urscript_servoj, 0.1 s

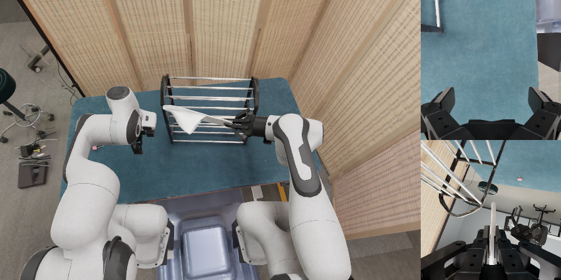R joints -2 -57 -6 -165 68 114 15, 340 -108 432, 36 85 -39, -92 26 -30, 4. L joints 0 -41 -1 -154 1 112 45, 323 252 308, -2 1 -100, -100 0 2, 85. Camera -131 -6 1204, 46 -3 -89, -3 -100 2
servoj([-0.0436, -0.9904, -0.0961, -2.8782, 1.1837, 1.9939, 0.2666]) # right
rq_move(242) # right
servoj([0.0085, -0.7214, -0.0130, -2.6911, 0.0089, 1.9509, 0.7860]) # left
rq_move(0) # left

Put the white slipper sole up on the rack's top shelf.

servoj([-0.0217, -0.9737, -0.0702, -2.8432, 1.2123, 2.0607, 0.1326]) # right
rq_move(255) # right
